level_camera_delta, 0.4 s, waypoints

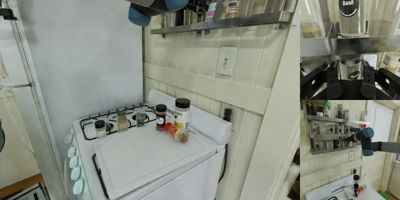R 204 -131 695, 82 31 47, 50 1 -87, 41. Camera 453, 0 36 93, 100 0 0

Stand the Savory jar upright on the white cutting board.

R499485499500500500460
